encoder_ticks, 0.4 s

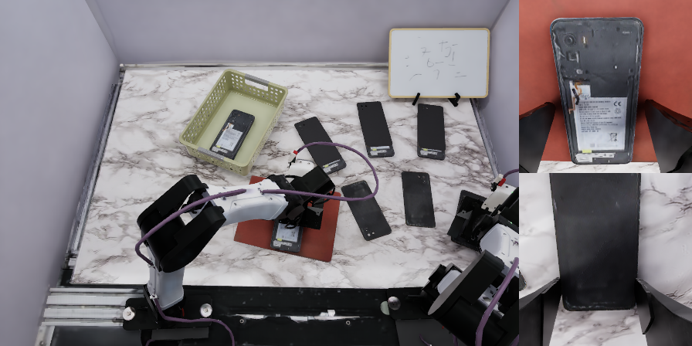R joints -46 58 18 -18 -10 -15, 158 -438 20, 48 -26 -84, -46 -89 1, 75. L joints -59 107 64 -29 -18 -42, 225 6 23, 44 -10 -89, -22 -98 0, 92. Camera -155 76 940, 49 0 -87, -3 -100 -2
1525,2703,2257,1839,1938,1873,75,1380,3260,2779,1722,1842,1564,92

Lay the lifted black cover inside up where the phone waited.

1520,2711,2257,1857,1930,1872,62,1380,3260,2778,1725,1842,1566,92
